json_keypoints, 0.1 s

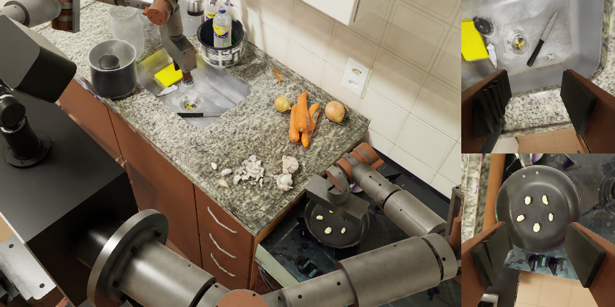R 487 -319 228, 34 5 -94, 17 -99 1, 50. L 541 342 235, 6 -1 -100, -22 -98 0, 46. Camera -138 -552 1285, 42 42 -80, 71 -71 0
{"right": {"points": [445.9, -325.9, 340.9, 481.2, -285.1, 228.2, 492.9, -353.8, 228.6]}, "left": {"points": [533.9, 343.0, 354.9, 533.4, 309.4, 235.1, 547.7, 373.8, 235.1]}}

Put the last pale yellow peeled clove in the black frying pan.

{"done": true}
